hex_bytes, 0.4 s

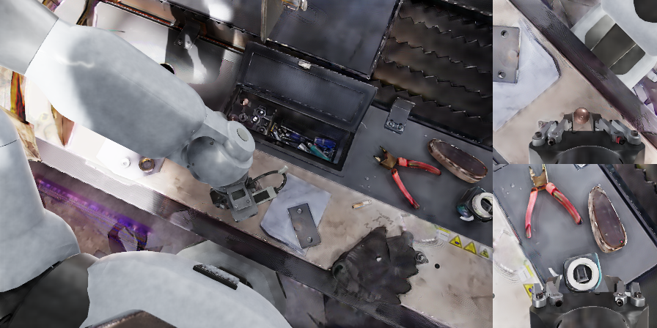R 567 696 120, -15 97 20, 82 0 57, 68. L -25 734 126, 4 99 -10, -93 0 -38, 25. Camera 773, 0 96 29, 100 0 0

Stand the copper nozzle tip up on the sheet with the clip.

7F37FA5ED8007FE8070005F59F979085580550EE0C
